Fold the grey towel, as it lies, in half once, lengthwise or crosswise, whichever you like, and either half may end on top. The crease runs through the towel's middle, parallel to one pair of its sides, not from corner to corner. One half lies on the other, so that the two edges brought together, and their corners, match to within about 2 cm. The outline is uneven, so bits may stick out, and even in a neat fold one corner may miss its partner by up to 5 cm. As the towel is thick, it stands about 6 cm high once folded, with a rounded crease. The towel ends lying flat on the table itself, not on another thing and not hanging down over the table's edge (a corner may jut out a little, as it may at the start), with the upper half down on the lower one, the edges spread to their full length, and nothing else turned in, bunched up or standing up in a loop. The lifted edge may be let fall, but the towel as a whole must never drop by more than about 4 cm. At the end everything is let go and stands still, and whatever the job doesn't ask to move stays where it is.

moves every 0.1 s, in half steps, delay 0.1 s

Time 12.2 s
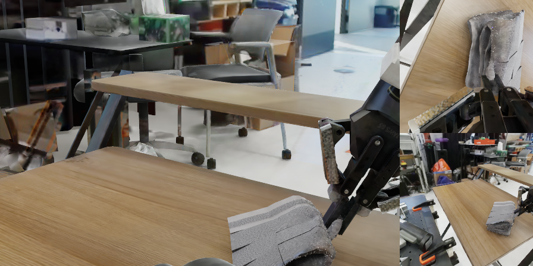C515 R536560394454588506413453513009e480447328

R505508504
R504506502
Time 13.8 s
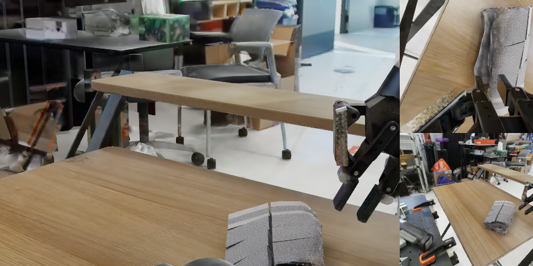C515 R542554397460591509410459513023e478444328

R472374480489500462500
R462392472487500466500
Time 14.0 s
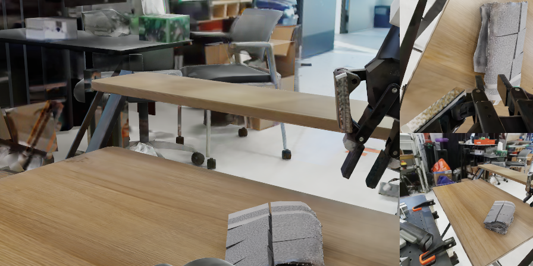C515 R542547398466594508407465513023e476438328

R464428464489500475500
R472458461490502484500
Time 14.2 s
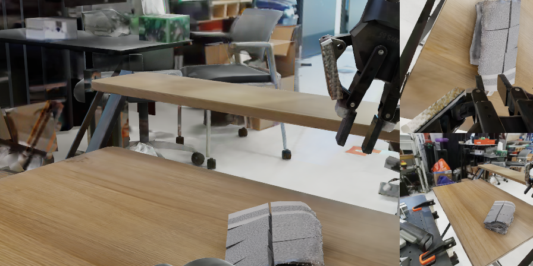C515 R541540399472596507405472513023e471431327

R482478461492502490500
R490488465493502492500
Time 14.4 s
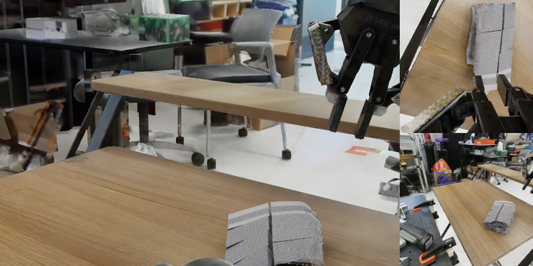C515 R538537398475597505404474513023e468426326

R494488469494502493500
R496484476494502493500
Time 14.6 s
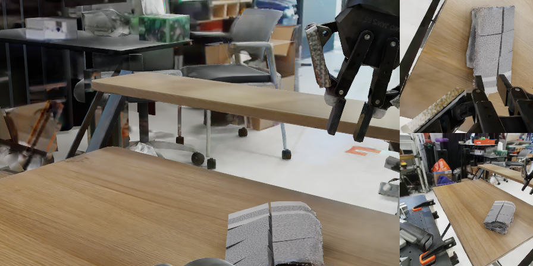C515 R539538397476597505404475514023e468425326

R494482480496500494500
R491484487
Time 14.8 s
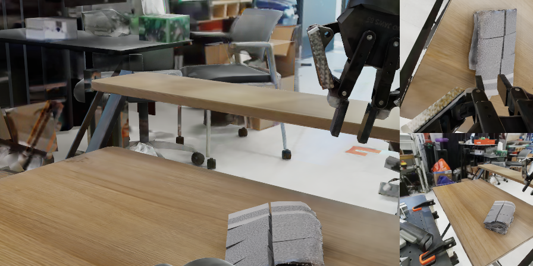C515 R539537396477597504404477514023e467425326

R491492491
R493500497
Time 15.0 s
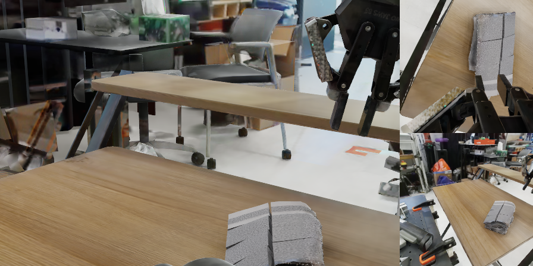C515 R538535395478598504403478514023e466423325

R498506499
R502508501
